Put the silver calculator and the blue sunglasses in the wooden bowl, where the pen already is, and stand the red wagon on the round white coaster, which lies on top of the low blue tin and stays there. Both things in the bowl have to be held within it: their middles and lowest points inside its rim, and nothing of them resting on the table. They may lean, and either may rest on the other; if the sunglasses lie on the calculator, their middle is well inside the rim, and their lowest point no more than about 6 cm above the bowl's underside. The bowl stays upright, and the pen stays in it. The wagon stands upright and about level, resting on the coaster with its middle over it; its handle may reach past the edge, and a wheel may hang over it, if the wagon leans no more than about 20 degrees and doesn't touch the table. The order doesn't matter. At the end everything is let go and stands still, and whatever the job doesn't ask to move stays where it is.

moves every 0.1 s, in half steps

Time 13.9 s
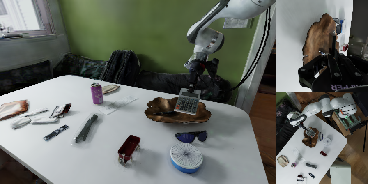C525 R564580411462564433465423446011e617475357

R483532506495504507490
R483532506497504508490
R483528506497504508490
R483524506497504510490
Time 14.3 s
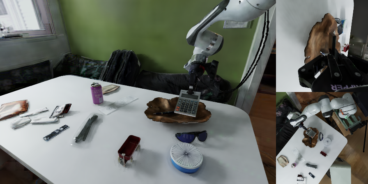C525 R564583411463564433465423446011e617476358

R483520508497504510490
R483518508497504510490
R485516506497504508490
R485514504497504508490
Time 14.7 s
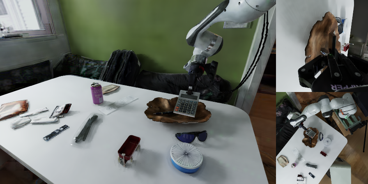C525 R564583411461563433466423447011e617478359

R487514504497504508490
R492510503
R495506503
hold
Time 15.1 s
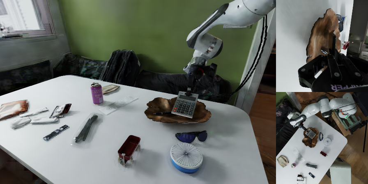C525 R562585412458561433466421449011e618480360

hold
hold
R501498496
R503498496
